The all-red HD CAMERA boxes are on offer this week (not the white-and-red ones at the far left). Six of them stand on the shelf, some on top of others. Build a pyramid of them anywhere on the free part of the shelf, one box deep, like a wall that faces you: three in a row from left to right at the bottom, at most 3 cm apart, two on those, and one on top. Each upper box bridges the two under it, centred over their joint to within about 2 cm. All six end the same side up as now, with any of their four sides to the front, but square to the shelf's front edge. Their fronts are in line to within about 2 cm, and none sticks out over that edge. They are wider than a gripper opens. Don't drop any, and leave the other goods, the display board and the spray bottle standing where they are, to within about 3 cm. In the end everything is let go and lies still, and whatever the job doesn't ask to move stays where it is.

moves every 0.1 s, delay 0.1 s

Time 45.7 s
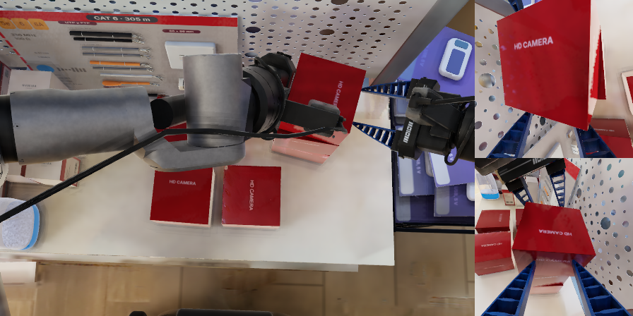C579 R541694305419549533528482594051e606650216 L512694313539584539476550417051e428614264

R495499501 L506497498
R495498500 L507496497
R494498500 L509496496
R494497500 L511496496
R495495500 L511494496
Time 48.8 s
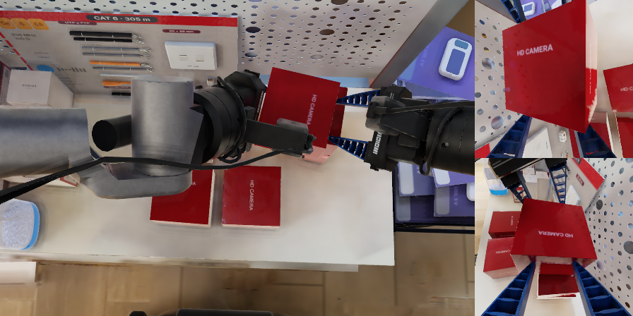C579 R529689298424559528523483596051e608641217 L502689303545581538481550415051e412610260

R485498490500498498500 L498497486500502494500e481508495
R486498490500498498500 L499496486500502494500
R486498491500498498500 L499495487500502494500
R486498491500498498500 L499495487499502494500
R485497491500498498500 L499495487499502495500
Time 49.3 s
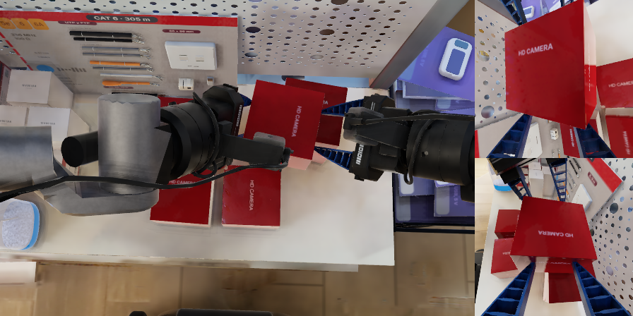C579 R523689294427563526519483597051e608639218 L496690298550579537484550415051e403612256

R485497491500498498500 L498495487500502495500
R485498491500498498500 L498495487500502494500
R486498491500498498500 L499496487500502494500
R485498491500498499500 L499496487500502494500
R485498491500497499500 L498496487500502495500
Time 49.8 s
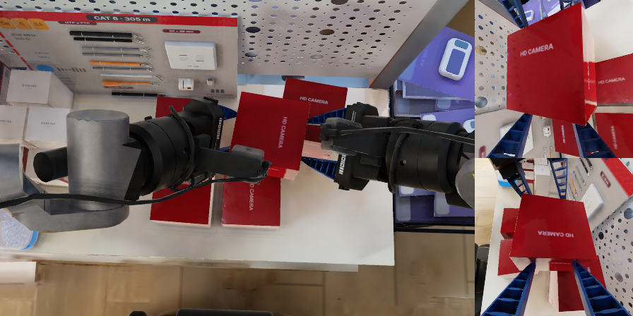C579 R518689290430568524516483597051e607637221 L491691293554576536487550414051e395613251

R484498491500497498500 L497496487500502495500
R484497490500498498500 L497496487500502494500
R484497490500498499500 L497496487500502494500
R484498489500497499500 L497497486500502495500
R483498489500497498500 L496497487500502495500
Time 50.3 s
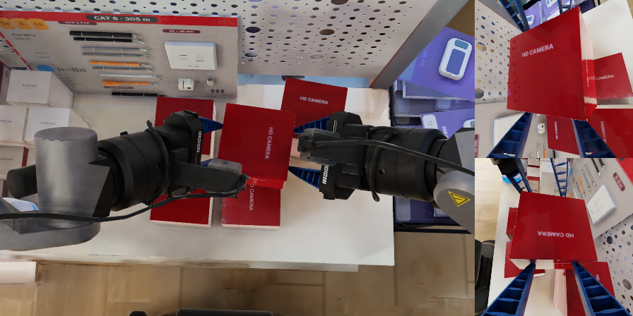C579 R513690286433571522513483598051e606637224 L486691289558573536490550414051e387614245

R483498490500498498500 L496497487500502495500
R483498490500498499500 L497498487500502495500e487506486
R484500489499497499500e494509509 L497499487500502495500e487507486
R485500491500497499500e494509509 L498498488500502495500
R486503493 L499501491500502496500
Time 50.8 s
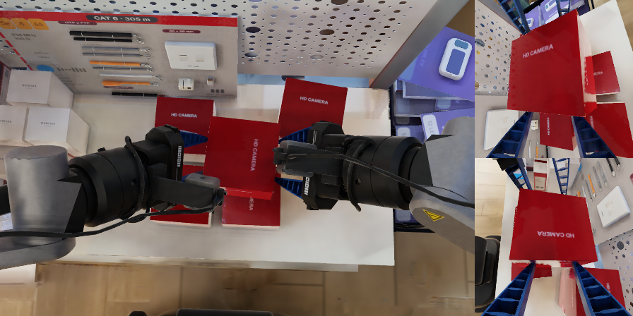C579 R508691282437575519510483598051e603638228 L480692284562570535493550414051e381616238

R488507493500498500500 L501505491500502496500
R488509491499498500500 L501508490500502496500
R487509491499498499500 L501508490500502496500
R487509491 L500508490500502496500
R487509492500498500500 L500507490500502496500
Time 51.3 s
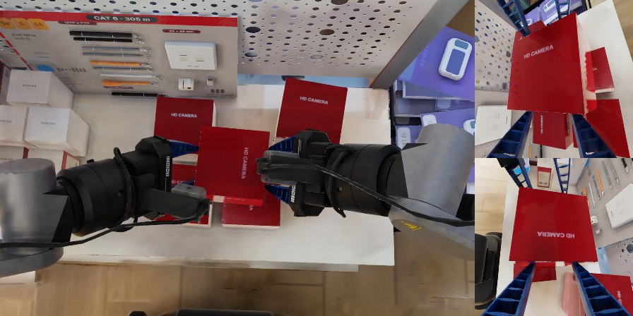C579 R504696280439577518508483598051e601642231 L477697281565568535494550414051e377619234

R487509491 L500507490500502496500
R488509491500498500500 L500508490500501496500
R490505493 L503504492500501496500
R490506494499498500500 L503503493500502497500
R490508494 L502504493500502497500
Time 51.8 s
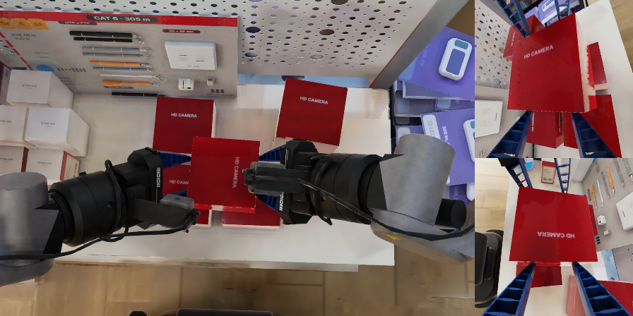C579 R501701277441579518506482598051e599645233 L474702278567566535496550414051e375623231

R489509493500499500500 L502507493500502496500
R489508493 L502506493500502496500
R489507493499498500500 L502505493500502496500
R490506494 L503504494500501497500
R491505495 L504503495500501497500
